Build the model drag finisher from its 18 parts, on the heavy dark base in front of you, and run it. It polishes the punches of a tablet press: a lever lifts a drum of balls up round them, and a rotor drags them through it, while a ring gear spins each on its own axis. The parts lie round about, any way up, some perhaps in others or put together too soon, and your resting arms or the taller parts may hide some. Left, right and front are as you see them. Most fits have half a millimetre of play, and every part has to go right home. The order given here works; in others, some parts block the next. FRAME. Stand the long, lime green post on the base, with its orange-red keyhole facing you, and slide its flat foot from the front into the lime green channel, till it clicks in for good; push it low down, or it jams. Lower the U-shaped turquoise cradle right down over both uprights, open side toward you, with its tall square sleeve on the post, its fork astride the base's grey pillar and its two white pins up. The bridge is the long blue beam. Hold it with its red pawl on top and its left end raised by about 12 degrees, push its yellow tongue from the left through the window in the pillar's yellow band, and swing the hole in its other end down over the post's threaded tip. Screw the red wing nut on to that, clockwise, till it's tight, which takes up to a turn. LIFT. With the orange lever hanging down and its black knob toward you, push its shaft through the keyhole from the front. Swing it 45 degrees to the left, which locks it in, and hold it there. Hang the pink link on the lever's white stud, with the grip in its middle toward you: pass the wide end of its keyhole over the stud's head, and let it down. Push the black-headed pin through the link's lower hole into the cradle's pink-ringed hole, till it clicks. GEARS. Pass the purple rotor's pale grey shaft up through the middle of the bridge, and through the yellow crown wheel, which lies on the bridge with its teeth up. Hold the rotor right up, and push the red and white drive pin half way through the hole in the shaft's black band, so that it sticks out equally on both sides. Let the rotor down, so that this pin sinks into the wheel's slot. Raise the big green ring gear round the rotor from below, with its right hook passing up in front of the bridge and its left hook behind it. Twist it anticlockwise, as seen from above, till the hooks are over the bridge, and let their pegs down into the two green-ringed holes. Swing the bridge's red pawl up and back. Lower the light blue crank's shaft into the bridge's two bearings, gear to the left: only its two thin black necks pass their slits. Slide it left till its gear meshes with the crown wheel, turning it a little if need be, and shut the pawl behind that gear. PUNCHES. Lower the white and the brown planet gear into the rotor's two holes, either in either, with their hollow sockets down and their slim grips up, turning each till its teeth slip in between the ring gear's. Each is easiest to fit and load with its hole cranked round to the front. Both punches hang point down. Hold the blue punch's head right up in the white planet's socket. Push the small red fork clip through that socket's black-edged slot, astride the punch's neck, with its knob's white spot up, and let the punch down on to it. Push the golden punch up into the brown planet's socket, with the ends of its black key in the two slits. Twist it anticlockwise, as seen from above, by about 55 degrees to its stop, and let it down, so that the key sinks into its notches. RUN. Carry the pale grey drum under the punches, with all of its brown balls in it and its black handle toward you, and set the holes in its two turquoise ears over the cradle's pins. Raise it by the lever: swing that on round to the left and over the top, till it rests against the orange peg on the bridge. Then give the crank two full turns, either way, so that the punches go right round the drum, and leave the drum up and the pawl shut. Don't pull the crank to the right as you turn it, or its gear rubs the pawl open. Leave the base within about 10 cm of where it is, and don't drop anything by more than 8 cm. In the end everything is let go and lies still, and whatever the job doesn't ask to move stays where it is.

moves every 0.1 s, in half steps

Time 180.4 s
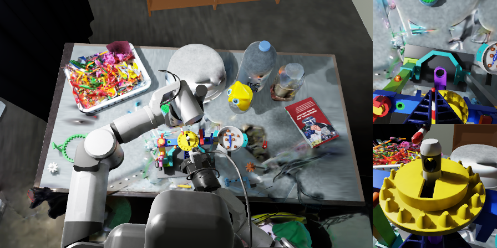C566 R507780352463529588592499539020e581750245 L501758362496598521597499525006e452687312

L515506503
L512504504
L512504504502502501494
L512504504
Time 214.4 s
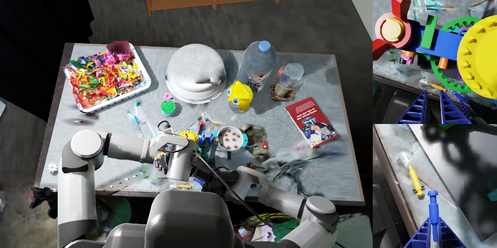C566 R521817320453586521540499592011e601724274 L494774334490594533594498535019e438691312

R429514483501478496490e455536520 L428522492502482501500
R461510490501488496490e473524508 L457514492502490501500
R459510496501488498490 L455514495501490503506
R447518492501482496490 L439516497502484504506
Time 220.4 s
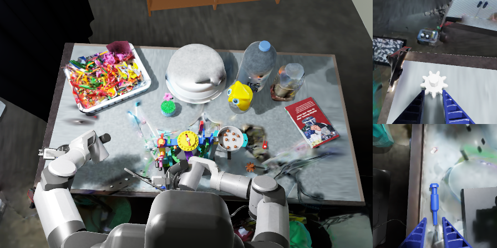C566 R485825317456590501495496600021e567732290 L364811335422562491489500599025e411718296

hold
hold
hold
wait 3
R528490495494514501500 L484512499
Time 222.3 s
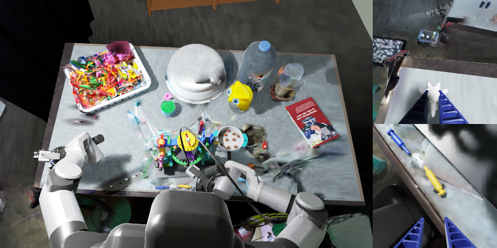C566 R519815314461592510562518577028e596727276 L357814334422562491488500599014e413722295

R545492502488536499500 L499456502
R539492503488534499500 L503458502
R540496501488534499500 L501474503
R541496504488534499500 L501492503
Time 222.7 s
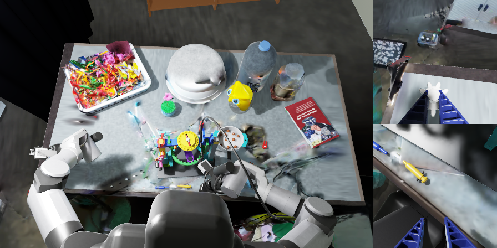C566 R527814314464593512579524556028e601726273 L357808334422562491488500599014e407715295

R541496504487534501500
R540496506488534499500
R541498507488534499505
R538498505487534498505
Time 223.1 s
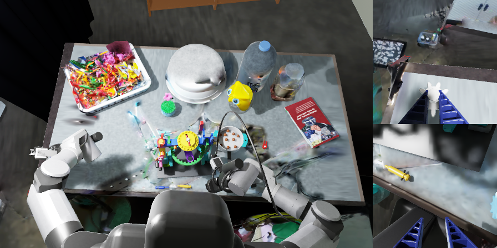C566 R535813315467594512590528533031e604724270 L357808334422562491488500599014e407715295

R540500508487534498500
R538500509488534499500e505504486
R539502510488534496500e505506486
R536504508487534498500
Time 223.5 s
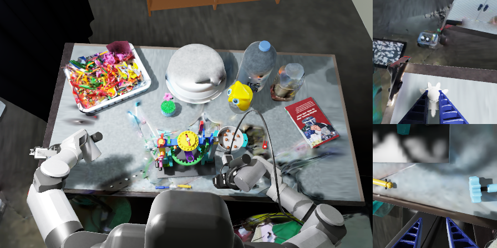C566 R543813317471595511596528507032e605724268 L357808334422562491488500599014e407715295

R532502510488534499500
R536504511488536496500
R534504511488536496500
R534504511488534496500
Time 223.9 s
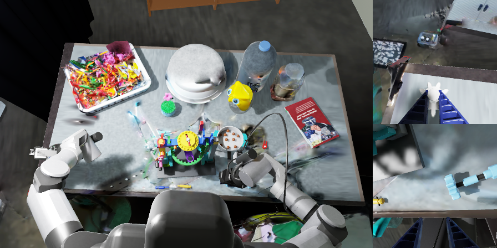C566 R550814319475597509594526479032e605724268 L357808334422562491488500599014e407715295

R531504512488534496500
R530504513488534496500
R530504513489534498500
R530506513489534498500
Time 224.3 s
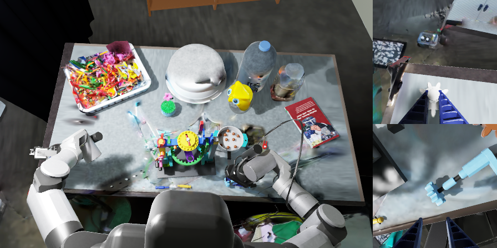C566 R556815321479598506586521454032e605724269 L357808334422562491488500599014e407715295

R530508513488534496500
R528508512488534496500
R528506512488534496500
R528508512488534496500
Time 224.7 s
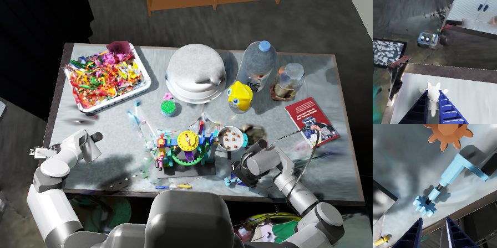C566 R562816324483599502572514432032e603725271 L357808334422562491488500599014e407715295

R527510514489534498500
R528510512489536498500
R526510511488536496500
R525510513488534496500e482514509
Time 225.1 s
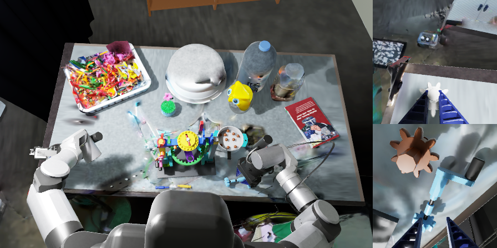C566 R567818326485599498553506415032e601725273 L357808334422562491488500599014e407715295

R514506507494518498500e488512504
R514508505494518498500
R515510503492522497500
R515508506494522498500
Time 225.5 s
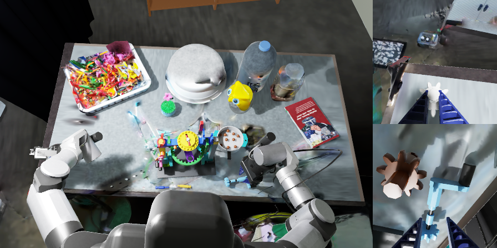C566 R570820327487599495540501408032e599727274 L357808334422562491488500599014e407715295

R509504504497512498500
R508504503497510498500
R507504505496512499500
R511506502496512499500
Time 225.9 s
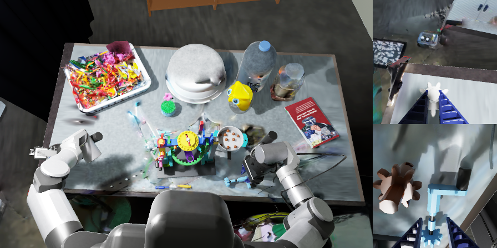C566 R572821328487599494532498405032e598727275 L357808334422562491488500599014e407715295

R507504505496512499500
R505504503497510498500
R503502502498508499500
R504504501498506499500
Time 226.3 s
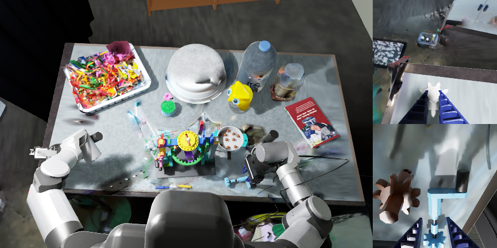C566 R573821329488599493525496403032e597727276 L357808334422562491488500599014e407715295

hold
hold
hold
hold
R497520498
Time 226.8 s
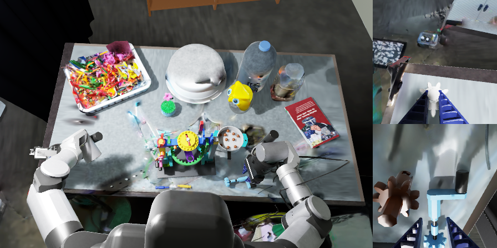C566 R573822329488599493524496403032e596728276 L357808334422562491488500599014e407715295

R494540498
R493544495
R496536495
R498520496
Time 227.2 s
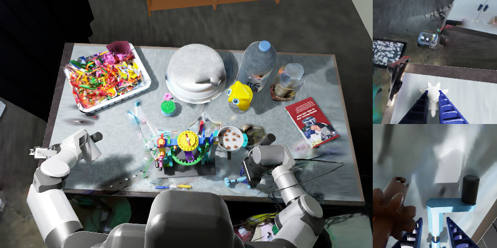C566 R572830328488599493524496403032e592730277 L357808334422562491488500599014e407715295

R499508497
R501502498499500502475
R500502500499500502475
R500500500500500500487
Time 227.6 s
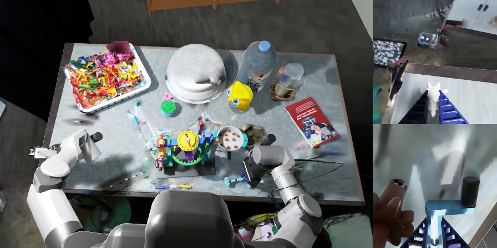C566 R572830328487599492524496403018e592731278 L357808334422562491488500599014e407715295

R500500500500500500491
R501500498500500500491
R501500498500500500491
hold
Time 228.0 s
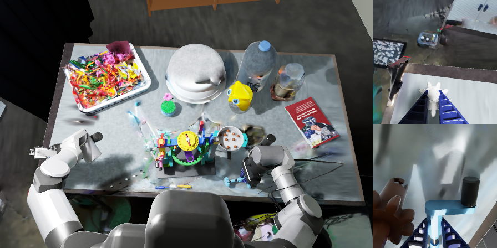C566 R572830328487599493524496403018e592730277 L357808334422562491488500599014e407715295

hold
R500480500
R500460500
R499454502
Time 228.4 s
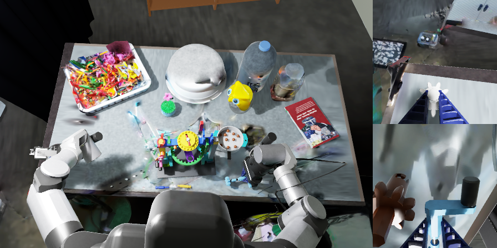C566 R572825328488599492524496403018e595729276 L357808334422562491488500599014e407715295

R497458501
R497472501
R499486502
R500496500
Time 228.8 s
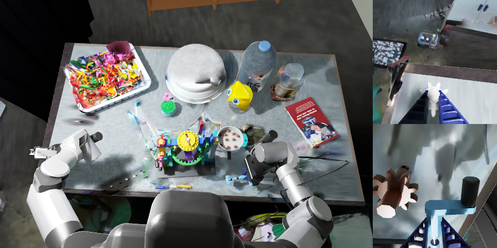C566 R572821328487599493524496403018e598727275 L357808334422562491488500599014e407715295

R500498500
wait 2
R475460507510502500490
R454422514520504499490
R440406520526500501490
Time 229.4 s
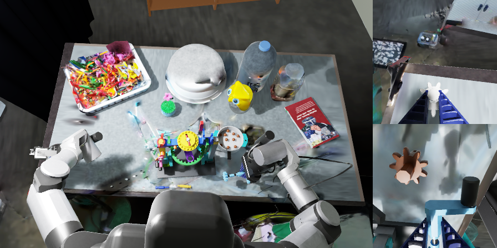C566 R567810330488599502521504402018e602725272 L357808334422562491488500599014e407715295

R441406515526500501490
R442406513526502501490
R442404513526502501490
R443404512527502499490
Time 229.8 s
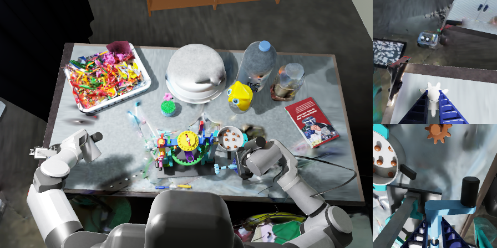C566 R556791333488597520517522404018e607721269 L357808334422562491488500599014e407715295

R445402513527502499490e500500500
R445402516526502501490e494502508
R446402519525504503490
R449400525525502503490
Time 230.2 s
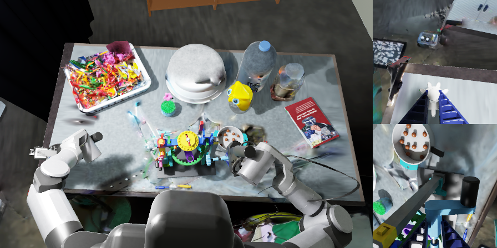C566 R545771336489592538514539409018e606719271 L357808334422562491488500599014e407715295

R449400528525502503490
R462422530520502502490
R473446532516502501490
R482456534512504501490
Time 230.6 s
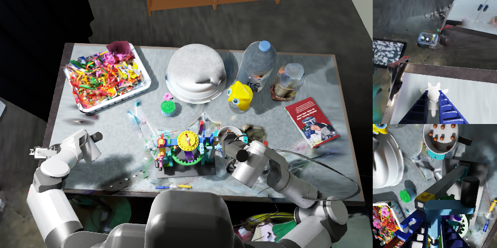C566 R539757343489586549511550414018e603717277 L357808334422562491488500599014e407715295

R481458531512504501490
R491476530510504500490
R500494524e503482509
R502502518503502499490e508480506
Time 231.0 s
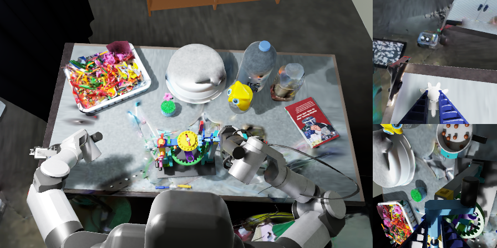C566 R537753347490584554509555417018e602715281 L357808334422562491488500599014e407715295

R503500517
R501500513
R503500514503502499490
R501500513
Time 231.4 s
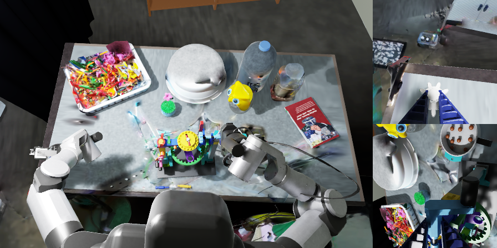C566 R538753351492583555508556417018e602714281 L357808334422562491488500599014e407715295

R499502509
R502502508
R503504507
R502502504
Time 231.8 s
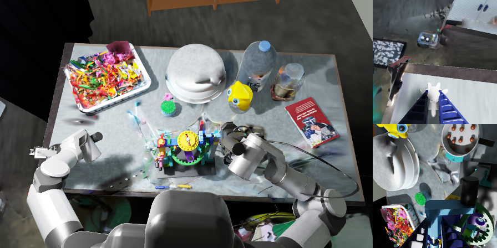C566 R539754352492583555508556418018e602714281 L357808334422562491488500599014e407715295

hold
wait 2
R499502504
R499506504502500501490
R498506503
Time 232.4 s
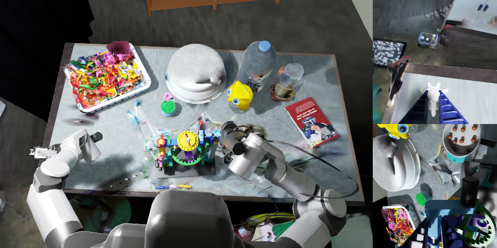C566 R539755353491582556507557418018e602715281 L357808334422562491488500599014e407715295

R498508503502498501490
R498508503
R498512499
R498512499
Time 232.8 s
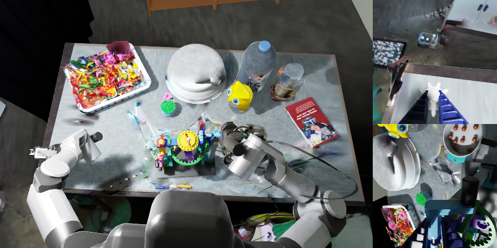C566 R539756353491582557508557419018e602716280 L357808334422562491488500599014e407715295

R498512499
R498512499
R498512499
R500514500
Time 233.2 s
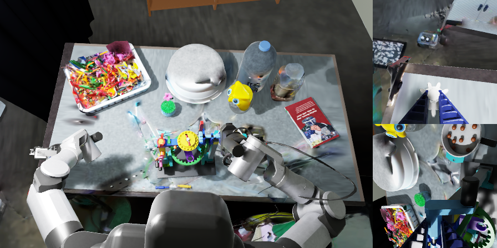C566 R538758353491582557508557418018e602717279 L357808334422562491488500599014e407715295

R500512500
R500508500
hold
hold
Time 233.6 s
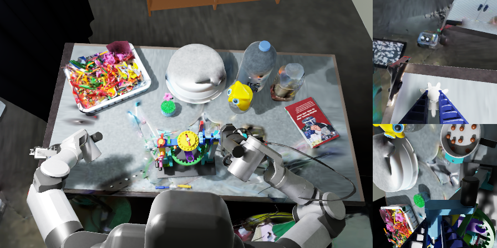C566 R539760353491582557508557418018e602717279 L357808334422562491488500599014e407715295

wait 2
R496500499
R491500499
R490498500
R488498499
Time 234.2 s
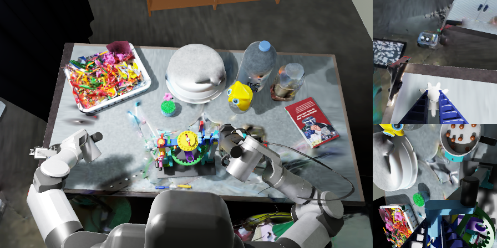C566 R537760353491582556508557418018e601718280 L357808334422562491488500599014e407715295

R493498500
R490498500
R490498500
R493498500
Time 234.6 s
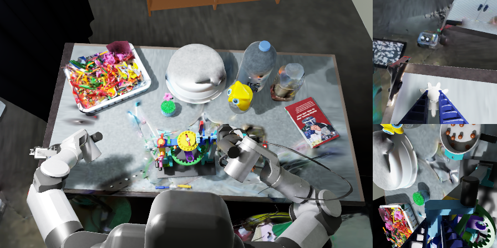C566 R536760353491582556508557418018e600718281 L357808334422562491488500599014e407715295

R497498501
hold
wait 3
R497498501500500500514 L512496504495514497490
R497498501500500500510 L522490508488528492490
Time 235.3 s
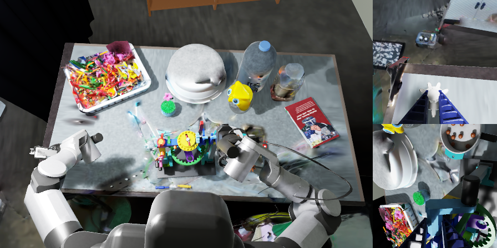C566 R535760353491582557508557418024e600718281 L358807334422563494495502600014e405713294

R500500500500500500507 L529490510486536488490
L531490512489536488490
R506478485 L530490509489534488490
R509452470503500499500 L530490509488534489490
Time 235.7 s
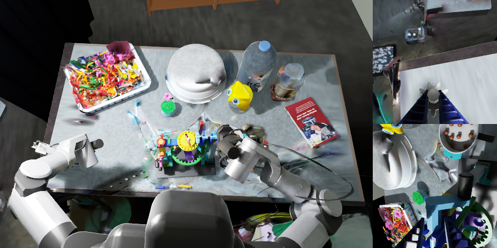C566 R536757351491582556508557418027e601717281 L363804337428569508520510597014e398705291

R499442494518492498495 L530490509489536488490
R488448521528484498495 L533492508490536486490
R486462527529480496493 L532490507492534487490
R489468526529480496500 L534490507492534487490
